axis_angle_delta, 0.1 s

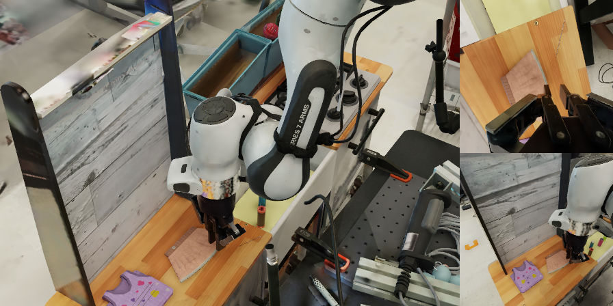R 524 161 51, 2 -1 -100, -98 21 -2, 22. Camera -5 795 1050, 45 -58 -68, -79 -62 0

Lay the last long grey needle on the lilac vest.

position: -2.0 -6.3 0.8; rotation: 0.05 0.10 -0.99 10.2
